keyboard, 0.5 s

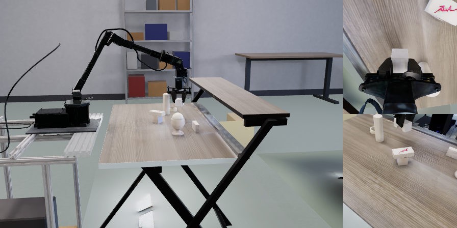R 32 281 1417, 2 99 14, -99 0 17, 29. Camera 362, 0 24 97, 100 0 0

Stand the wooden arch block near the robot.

> a100 r17 s95 k1 q36 x29
